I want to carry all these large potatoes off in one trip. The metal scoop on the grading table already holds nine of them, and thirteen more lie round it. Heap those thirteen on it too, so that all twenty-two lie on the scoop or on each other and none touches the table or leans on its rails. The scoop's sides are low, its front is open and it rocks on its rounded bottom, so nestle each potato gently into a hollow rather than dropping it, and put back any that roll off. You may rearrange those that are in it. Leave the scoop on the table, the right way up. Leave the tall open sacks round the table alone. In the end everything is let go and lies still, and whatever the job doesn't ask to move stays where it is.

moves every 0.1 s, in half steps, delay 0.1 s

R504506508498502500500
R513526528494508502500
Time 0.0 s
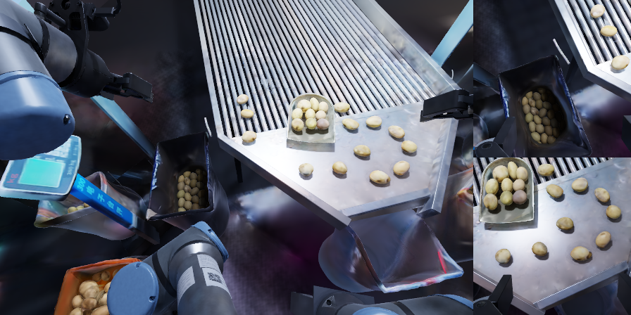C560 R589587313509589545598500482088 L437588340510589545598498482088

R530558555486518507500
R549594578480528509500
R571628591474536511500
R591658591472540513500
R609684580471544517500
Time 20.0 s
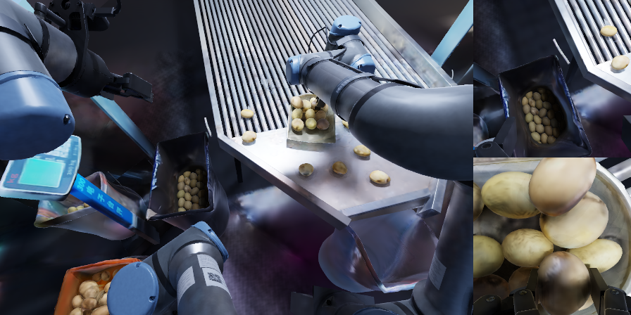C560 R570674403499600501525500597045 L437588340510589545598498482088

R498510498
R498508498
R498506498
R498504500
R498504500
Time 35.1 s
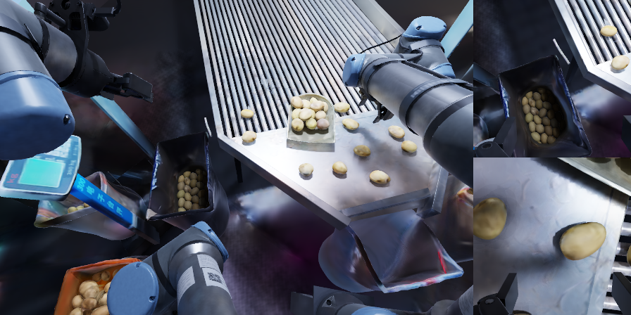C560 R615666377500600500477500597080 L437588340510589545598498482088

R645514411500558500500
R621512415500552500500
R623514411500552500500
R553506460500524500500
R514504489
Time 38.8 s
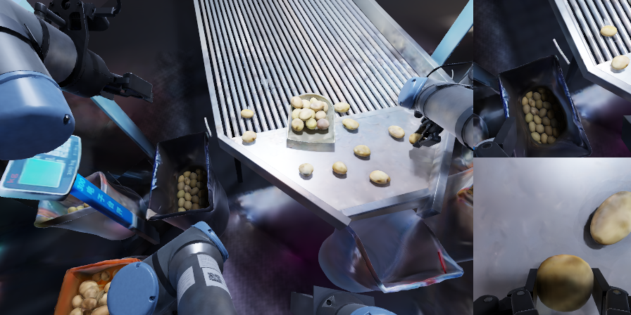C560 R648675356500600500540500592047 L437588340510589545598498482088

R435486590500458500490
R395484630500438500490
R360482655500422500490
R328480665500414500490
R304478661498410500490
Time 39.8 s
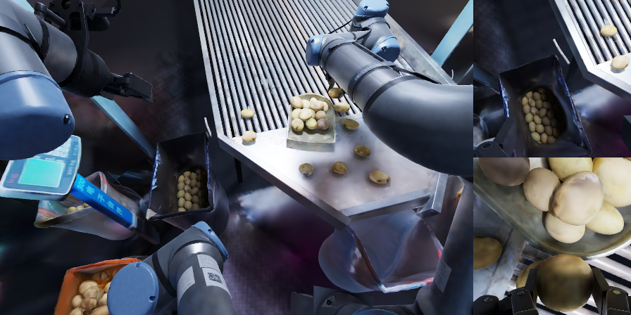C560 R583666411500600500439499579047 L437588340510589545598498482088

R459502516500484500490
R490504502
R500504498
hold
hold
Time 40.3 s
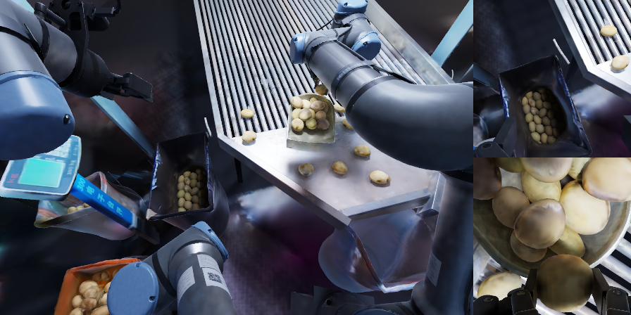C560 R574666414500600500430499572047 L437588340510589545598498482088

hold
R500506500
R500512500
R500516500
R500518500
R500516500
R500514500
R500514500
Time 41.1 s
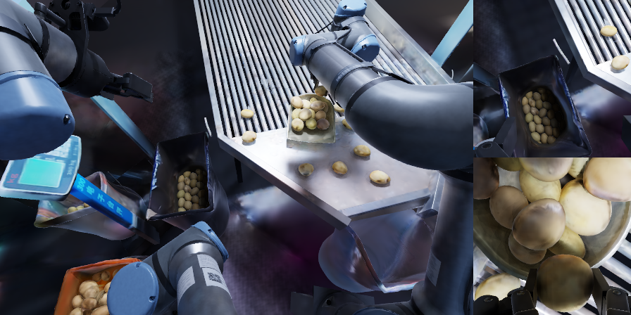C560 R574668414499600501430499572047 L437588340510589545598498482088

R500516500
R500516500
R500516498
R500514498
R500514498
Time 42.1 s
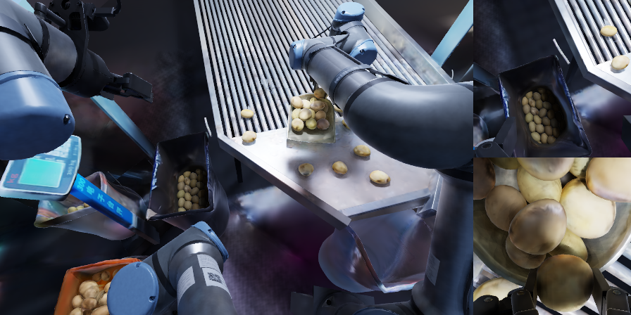C560 R574671414499600501430499572047 L437588340510589545598498482088

R500512500
R500512500
R500512500
R500512498
R500512498
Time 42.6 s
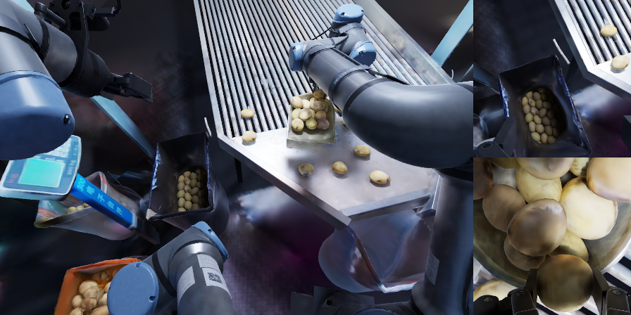C560 R574672415499600501430499572047 L437588340510589545598498482088

R500510498
R500508500
R500506500
R500506500
hold
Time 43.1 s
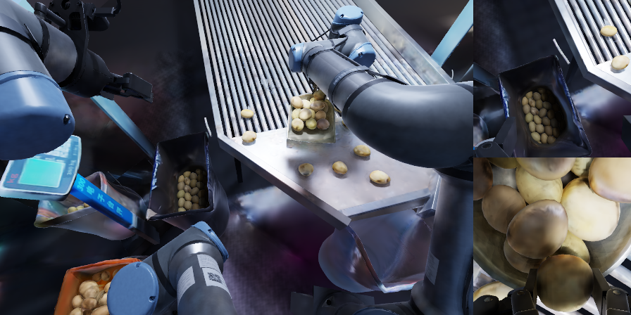C560 R574673414499600500430499572047 L437588340510589545598498482088

hold
hold
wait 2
R500500500500500500518
R500500500500500500518
R500488500500500500518
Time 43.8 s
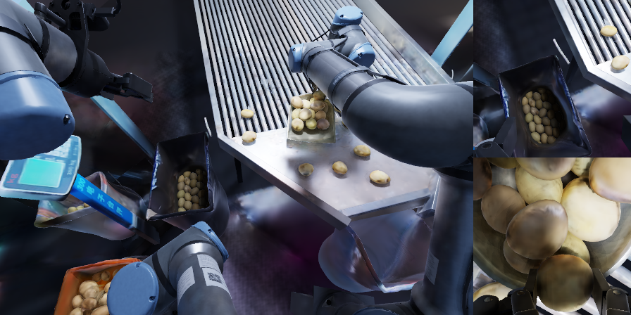C560 R574673414499600500430499572050 L437588340510589545598498482088

R500476500500500500513
R500466500
R500460500
R500462500500518500500
R500462500500534500500
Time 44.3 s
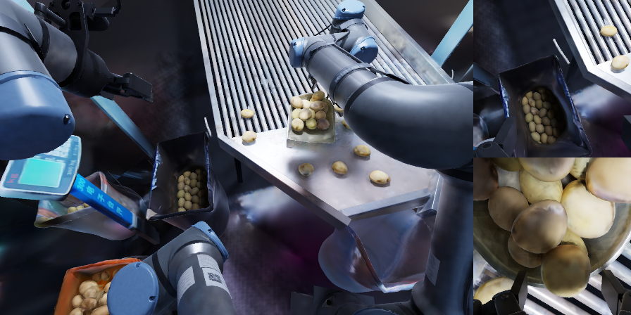C560 R574669414500600500431500572065 L437588340510589545598498482088

R500462502500546500500
R500460502502546500500
R500472502502528500500
R500484500502512500500
R500494500
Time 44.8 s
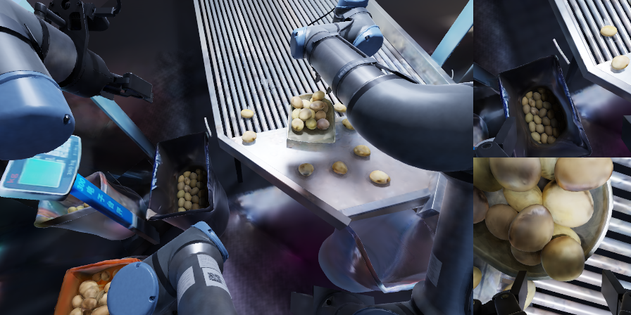C560 R574662414500600500454500589065 L437588340510589545598498482088

R500494500
R500496500
R500496500
hold
hold
hold
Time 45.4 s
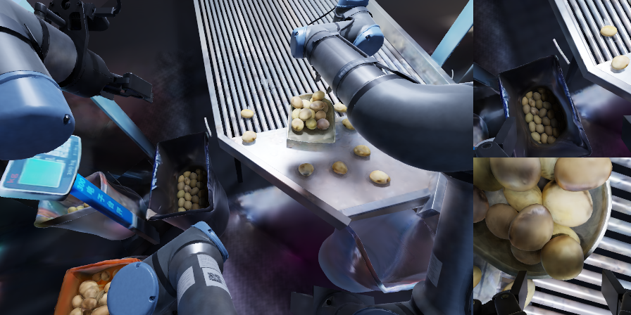C560 R574662414500600500454499589065 L437588340510589545598498482088

hold
R480500495
R427504483498504500500
R357508463498506500500
R296514438500510500500
R262516409500510500500
R257520383500512500500
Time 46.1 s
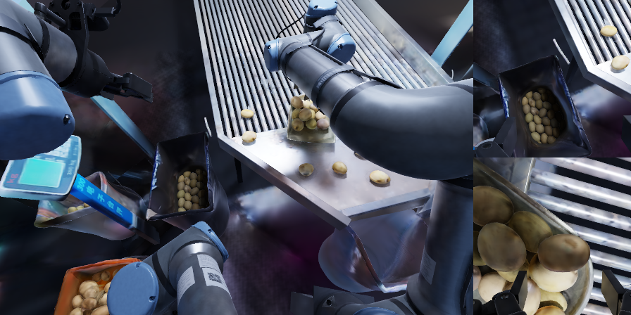C560 R547663406500600500458500591065 L437588340510589545598498482088

R275520368500512500500
R311520367500512500500
R358516385500510500500
R413510423
R461504463
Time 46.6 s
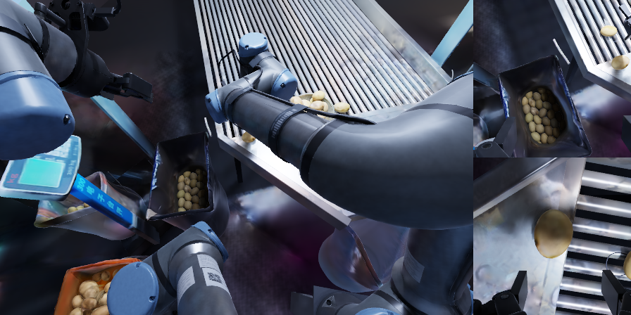C560 R503668379500600500466500594065 L437588340510589545598498482088

R492502490
hold
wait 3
R500524502500508500500
R498576504500524500500
R498624502498538500500
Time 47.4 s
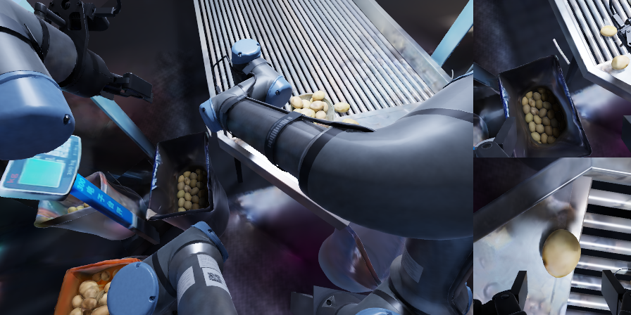C560 R500672377499600500471499596065 L437588340510589545598498482088

R502618498498536500500
R502564496498520500500
R502520498500506500500
R500504498
R500504500
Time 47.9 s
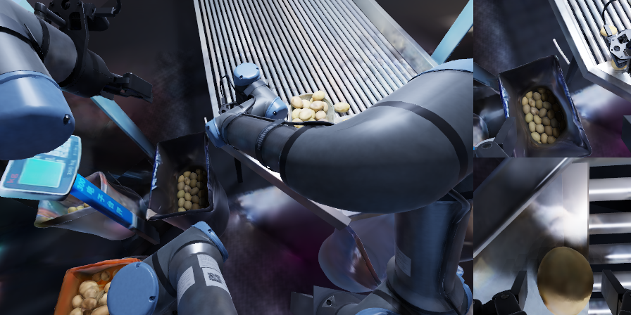C560 R500686376499600500486500599065 L437588340510589545598498482088

hold
hold
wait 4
R500500500500500500460
R500500500500500500460
R500500500500500500460
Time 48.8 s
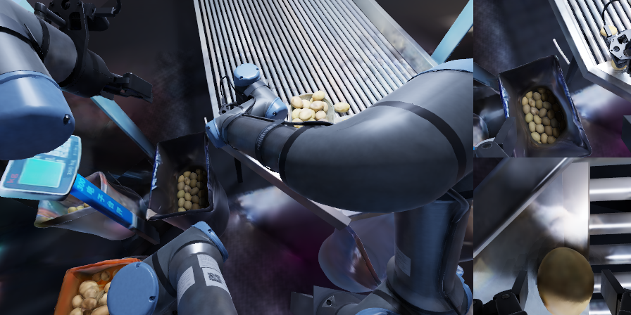C560 R500687376499600500486500599057 L437588340510589545598498482088

R500498500500500500460
R500488500500500500460
R500476500500500500460
R500464500500500500460
R500462500
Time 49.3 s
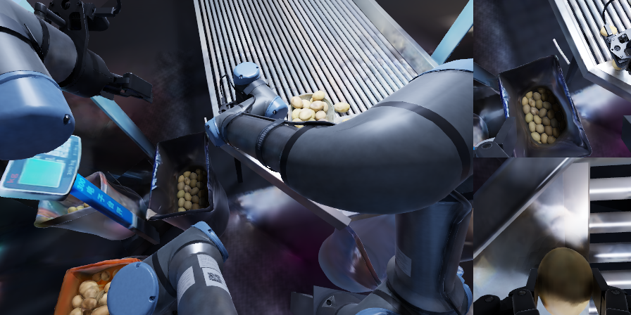C560 R500685376500600499486501599046 L437588340510589545598498482088

R500462500500492500490
R500462502500484500490
R498474502502486500490
R498486502
hold
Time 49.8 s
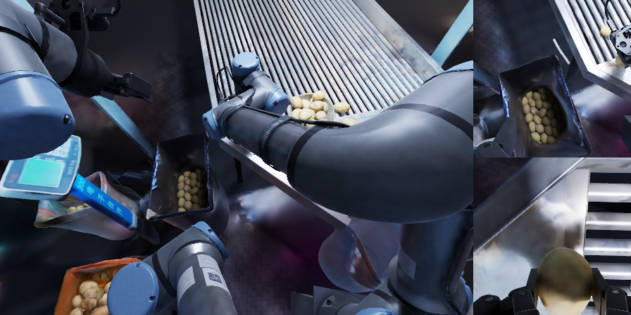C560 R500678376500600499479501598046 L437588340510589545598498482088

hold
hold
hold
hold
hold
hold
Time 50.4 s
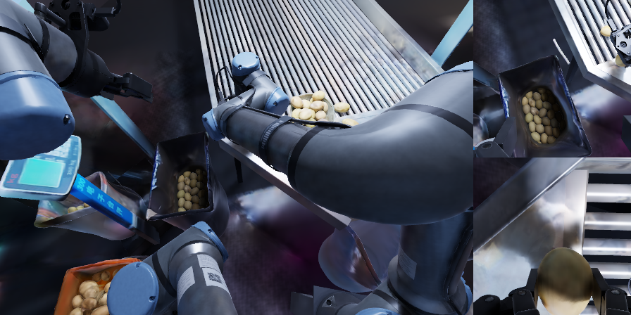C560 R500678376500600500479500598046 L437588340510589545598498482088

hold
R513496514
R546482554
R596464608
R648450649
R690440659
R716438648
R719442622
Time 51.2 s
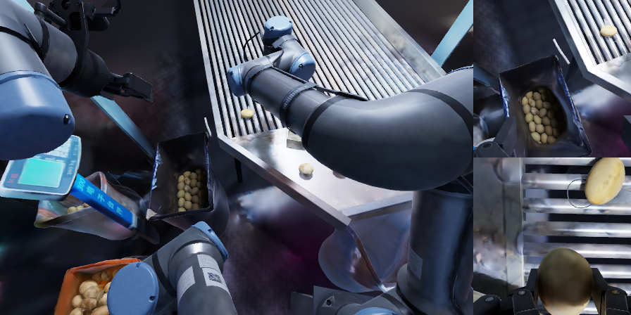C560 R528667403500600500479500598046 L437588340510589545598498482088

R691454587
R630470551
R561490520
R516500505
R502504500
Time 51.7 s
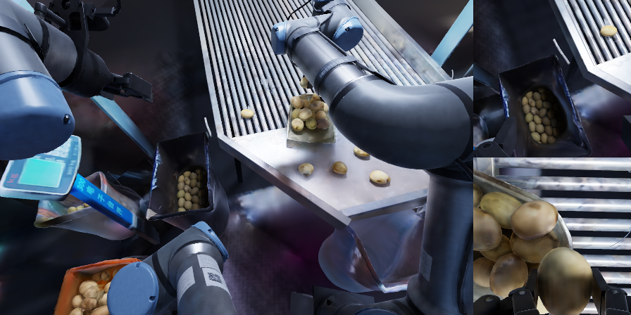C560 R559658418500600500479500598046 L437588340510589545598498482088

R502504500
R502504500
R502504500
R502504500
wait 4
R500512500
R500522502
R500528502
R500520500
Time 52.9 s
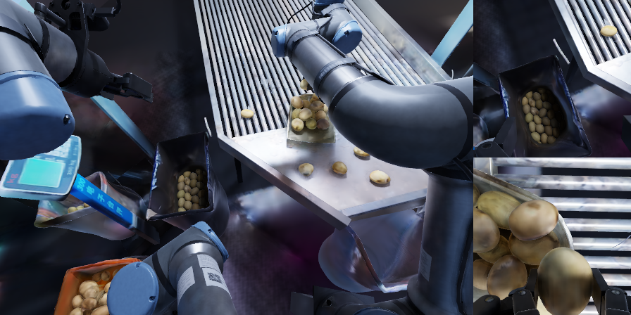C560 R560662418500600500479500598046 L437588340510589545598498482088

R500518500
R500518500
R500518500
R500518498
R500516500
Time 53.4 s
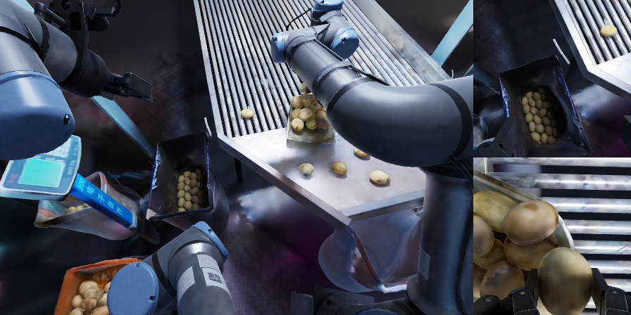C560 R560666418500600500479500598046 L437588340510589545598498482088

R500514500
R500512500
R500512500
R500512500
R500510500
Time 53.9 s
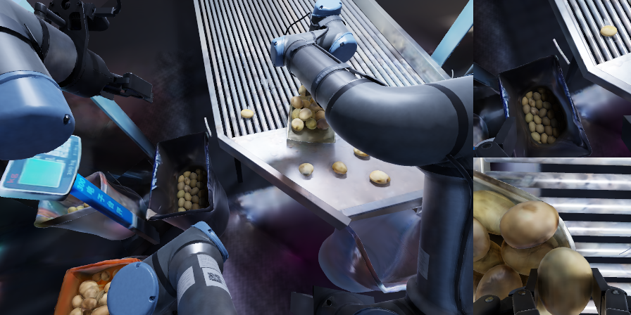C560 R560669418500600500479500598046 L437588340510589545598498482088

R500508498
R500508500
R500506500
R500506500
R500504500
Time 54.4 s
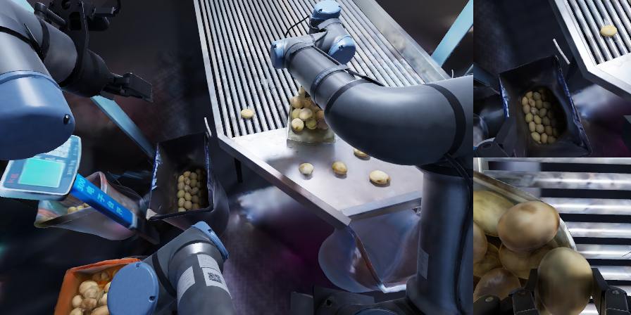C560 R560670418500600500479500598046 L437588340510589545598498482088

R500506500
R500506500
R500506500
R500506500
R500506500
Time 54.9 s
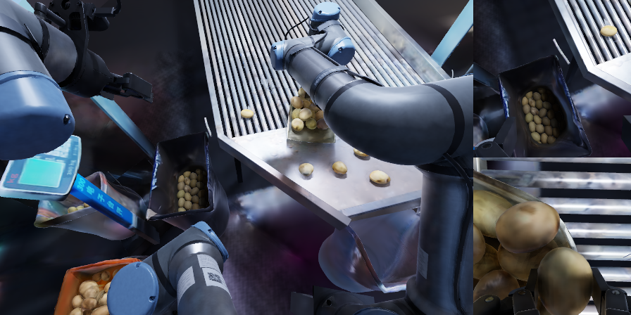C560 R560672418500600500479500598046 L437588340510589545598498482088

R500506500
R500506500
R500506500
hold
hold
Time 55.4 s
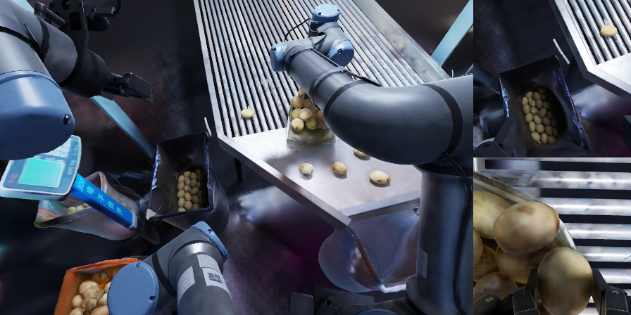C560 R560673418500600500479500598046 L437588340510589545598498482088

hold
hold
R500500500500500502514
R500500500500500502513
R500488500500500500513
R500476500500500500508
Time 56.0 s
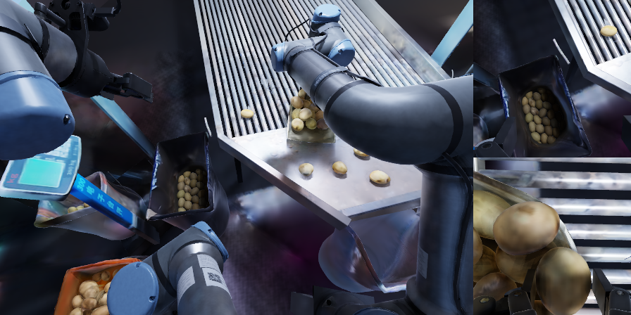C560 R560673418499600500479500598059 L437588340510589545598498482088

R500464500
R498458502
R500458502500516500500
R500458502500530500500
R500458502502542500500
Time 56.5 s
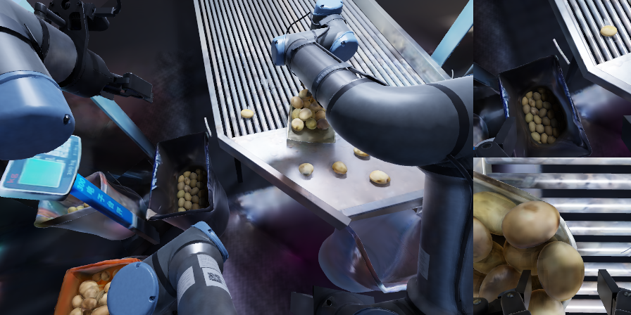C560 R560667418499600499484501599059 L437588340510589545598498482088

R500460502502542500500
R498470502502528500500
R498482502500512500500
R498492500
R498494500
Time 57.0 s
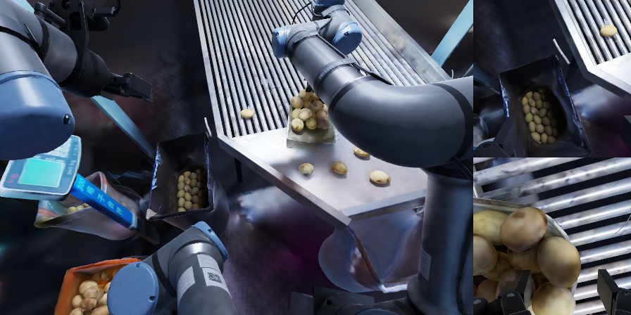C560 R560662418499600499506501600059 L437588340510589545598498482088

R498494502
R498494502
R498496502
R500498500
hold
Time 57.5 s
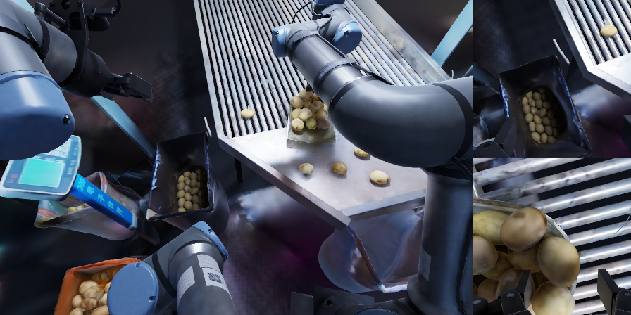C560 R560661418499600500506500600059 L437588340510589545598498482088

hold
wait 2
R526502495500508500500
R597506476500528500500
R690514445500558500500
R767520406500584500500
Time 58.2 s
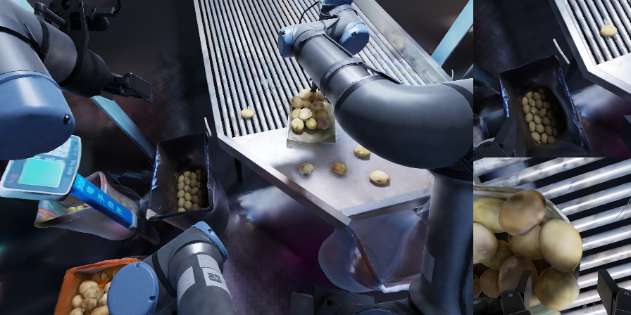C560 R570662415499600500516500599059 L437588340510589545598498482088

R687514429500560500500
R697516405500566500500
R712518376500574500500
R684518387500566500500
R650514392500556500500
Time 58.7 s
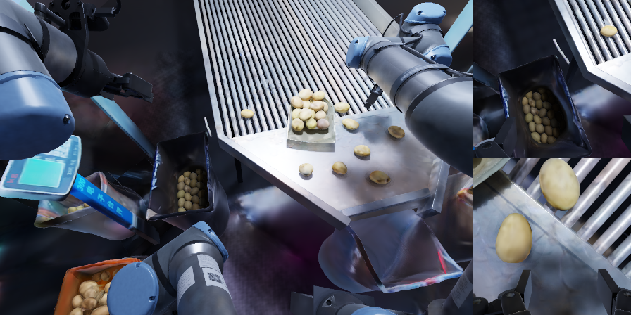C560 R620666392499600500568500573059 L437588340510589545598498482088

R626514395500552500500
R630516389500552500500
R554506450500524500500
R514502487
hold
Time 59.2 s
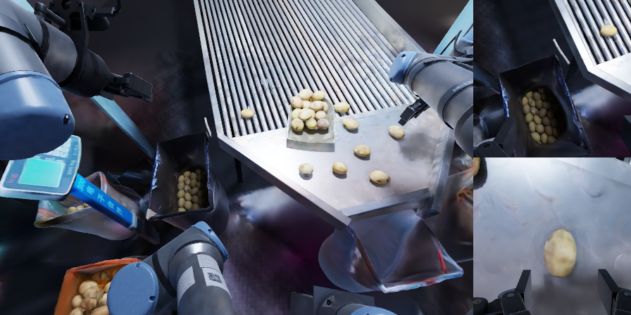C560 R643669374500600500587500549059 L437588340510589545598498482088

hold
hold
R502538502
R500610502
R500644498
R498600494
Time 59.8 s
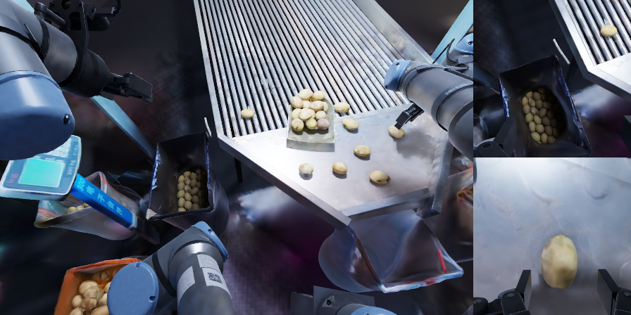C560 R643679374500600501587500549059 L437588340510589545598498482088

R498534496
R500506498
R500504498
R500504498
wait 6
R500500500500500500460
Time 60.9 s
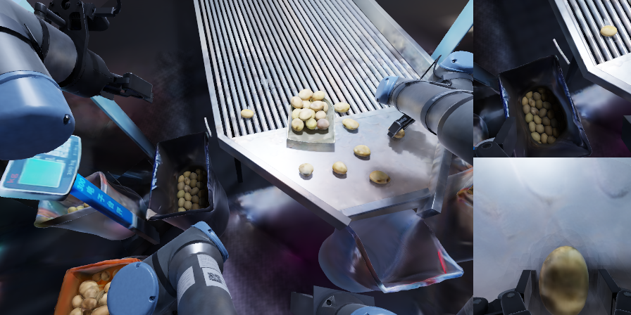C560 R643687374499600500587500549059 L437588340510589545598498482087

R500500500500500500460
R500500500500500500460
R500500500500500500460
R500488500500500500460
R500476500500500500460
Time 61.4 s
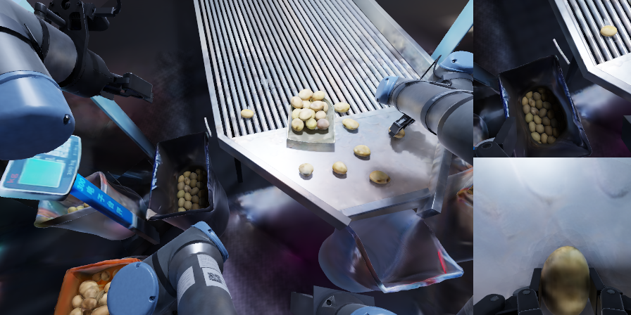C560 R643687374499600500587500549040 L437588340510589545598498482087

R500464500500500500460
R500458504
R500460504502516498490
R500460504502534498490
R500472504502530500490
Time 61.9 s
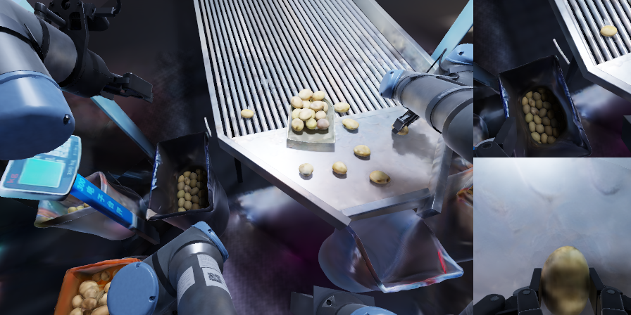C560 R643681373500600500590500544040 L437588340510589545598498482087

R498484504500512500490
R498494504
R500494502
R498496504
R498496504
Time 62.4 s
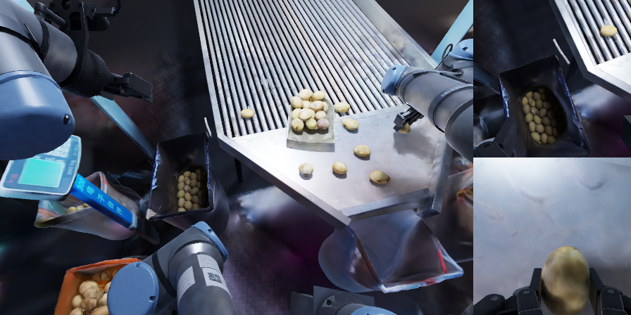C560 R643679373500600499594500535040 L437588340510589545598498482087

R500496502
hold
hold
R484494509
R441486532502504500490
R380474559502508500490
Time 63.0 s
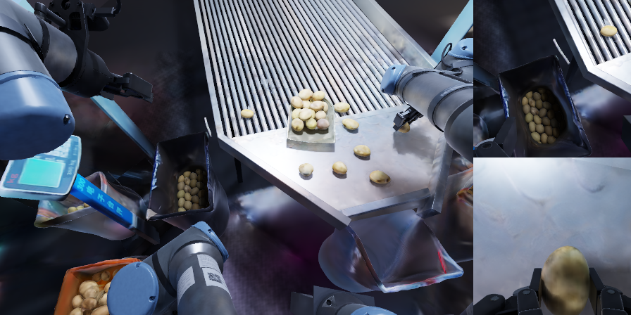C560 R641678375500600500594500535040 L437588340510589545598498482087

R325464579500512500490
R291458580500512500490
R279456572500512500490
R290458554502512500490
R325466535500510500490
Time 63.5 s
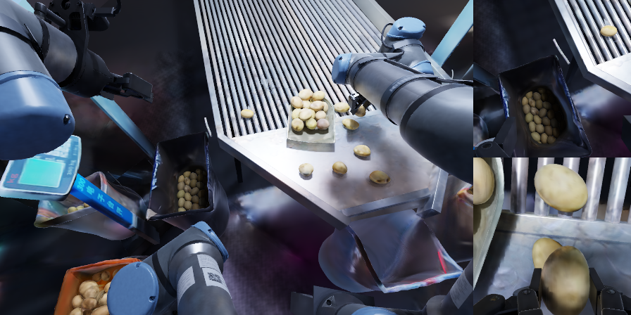C560 R600670391500600500596500527040 L437588340510589545598498482087

R385478518500508500490
R448490508
R488496502
hold
hold
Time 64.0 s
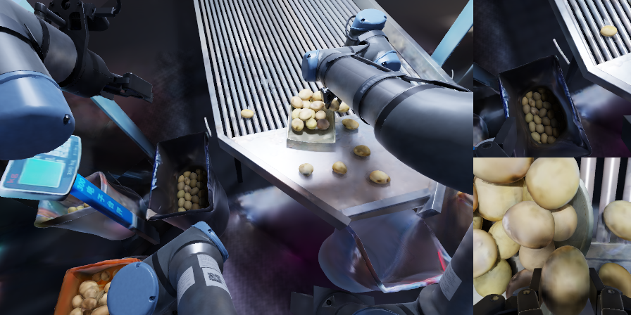C560 R580666394500600500597500523040 L437588340510589545598498482087

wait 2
R500506500
R500512500
R500516500
R502520498
R502518496
R502518496
R500518498
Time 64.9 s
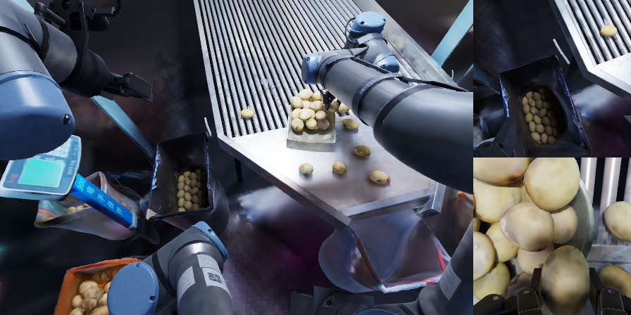C560 R580668394500600501597500523040 L437588340510589545598498482087

R500516500
R500516498
R500514498
R500516498
R500514498
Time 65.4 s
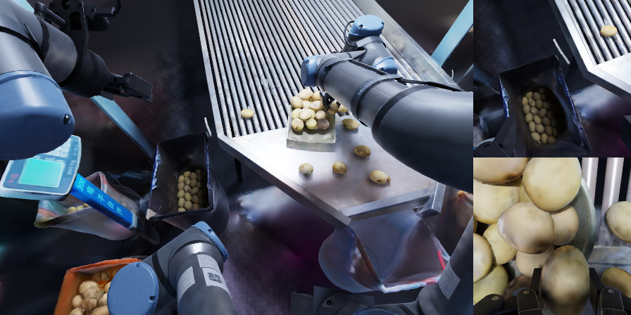C560 R580670394500600501597500523040 L437588340510589545598498482087

R500514498
R500512498
R500512498
R500512498
R500514498
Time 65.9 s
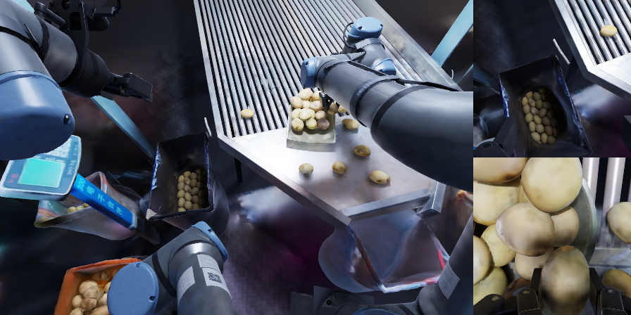C560 R580671394500600501597500523040 L437588340510589545598498482087

R500514498
R500514496
R500512496
R500512498
R500512498
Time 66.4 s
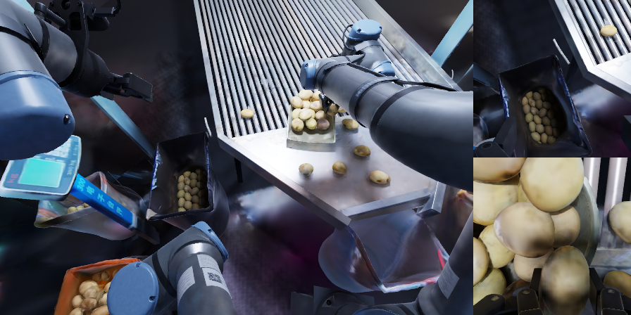C560 R580673394500600501597500523040 L437588340510589545598498482087

R500510498
R500508498
R500506498
R500506498
R500506498
R500504500
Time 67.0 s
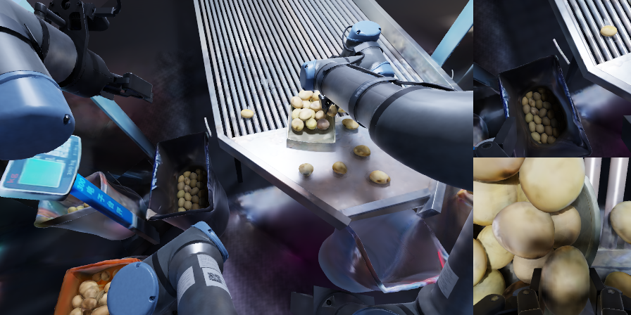C560 R580674394500600500597500523040 L437588340510589545598498482087

hold
hold
hold
hold
R500498500500500500524
R500500500500500500525
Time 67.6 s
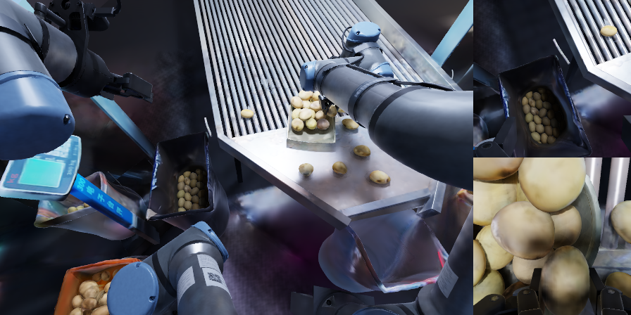C560 R580674394500600500597500523040 L437588340510589545598498482087

R500488500500500500525
R500476500500500500518
R500466500500500500505
R500462500
R500462500502504500500
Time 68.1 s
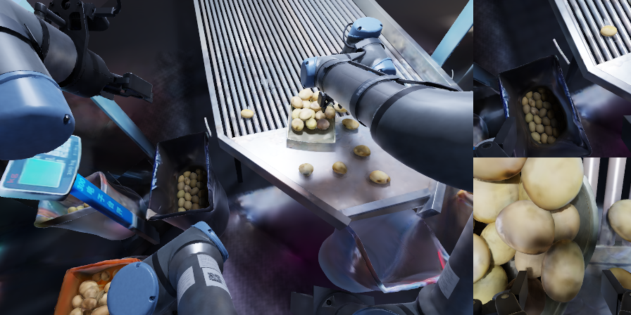C560 R580670394500600500597500523065 L437588340510589545598498482087

R500462500502508500500
R500462502502510500500
R500464502500510500500
R500476500500508500500
R500488500
